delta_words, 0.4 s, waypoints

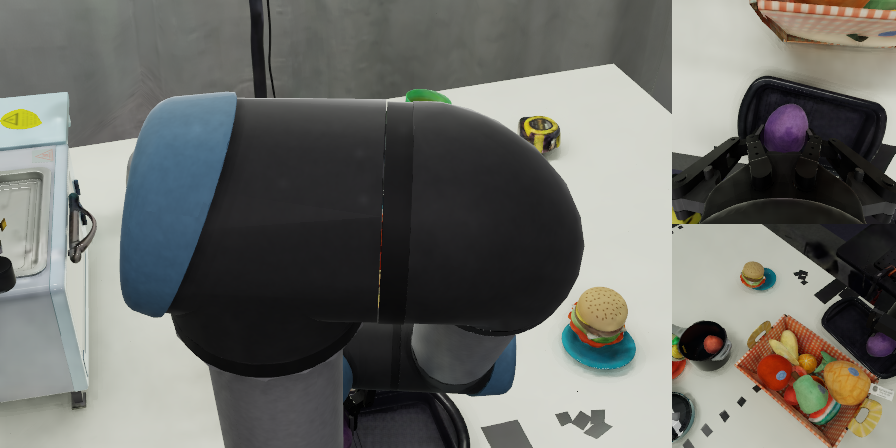R -16 863 717, 0 100 0, 89 0 45, 56. Camera 915, 0 61 79, 100 0 0

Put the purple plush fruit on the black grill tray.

R down 5 near 1 tipaway 0 open 29
